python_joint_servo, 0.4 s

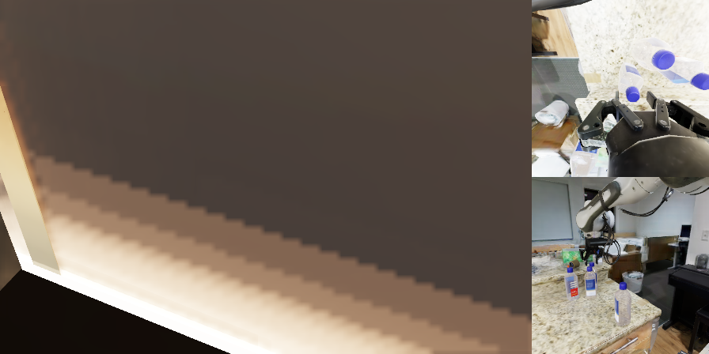R joints 13 28 -4 -91 0 131 12, 726 121 176, 20 -1 -98, 0 100 -1, 65. Camera 129 945 849, 31 -68 -66, -91 -41 0
arm.servo_j([0.231, 0.496, -0.069, -1.585, -0.007, 2.280, 0.203])
arm.gripper.move(0.065)

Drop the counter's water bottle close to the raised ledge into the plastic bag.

arm.servo_j([0.224, 0.504, -0.065, -1.613, 0.002, 2.335, 0.189])
